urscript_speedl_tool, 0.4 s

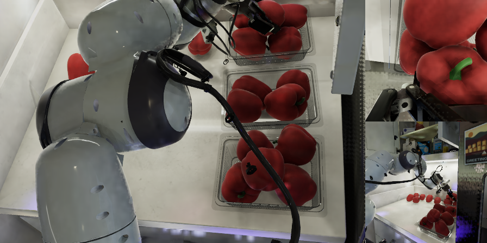R 74 739 806, 62 77 14, -18 -4 98, 76. Camera 848, -17 80 57, 98 21 0

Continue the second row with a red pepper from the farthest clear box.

speedl(in_tool([0.000, 0.001, 0.000, 0.00, 0.00, 0.00]), a=5)
rq_move(153)
